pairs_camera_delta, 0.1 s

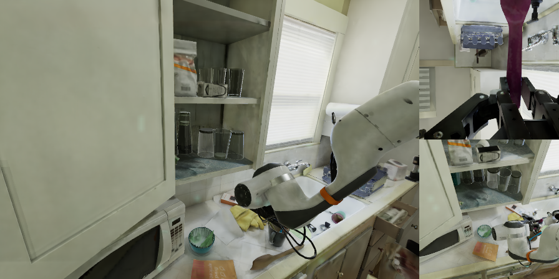R 336 216 752, 71 14 69, -65 -25 72, 18. Camera 688, 5 -96 -27

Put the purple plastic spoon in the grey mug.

position x=+1 y=+12 z=+3 rotation rx=+0.3 ry=+0.1 rz=-0.4 grip=-18
